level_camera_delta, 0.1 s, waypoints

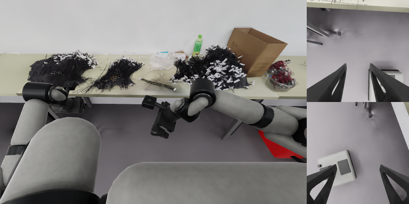R 13 431 288, -49 86 16, 31 -1 95, 89. L -366 469 403, -1 87 49, 100 0 3, 48. Base. Camera 582, 0 72 69, 100 0 0

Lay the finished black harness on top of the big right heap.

R500500500502500500500 L500500500500501499502 B515499500
